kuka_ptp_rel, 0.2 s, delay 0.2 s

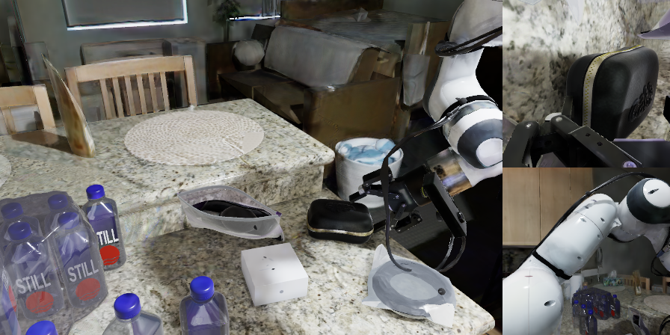R joints -15 42 -18 -119 88 116 -65, 527 -145 52, 48 64 -61, 37 48 80, 87. Camera 24 405 541, 77 -43 -47, -48 -88 0

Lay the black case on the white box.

PTP_REL {A1 0.16, A2 -0.14, A3 -0.03, A4 -0.14, A5 0.09, A6 0.43, A7 -0.12}
GRIP(87.3)
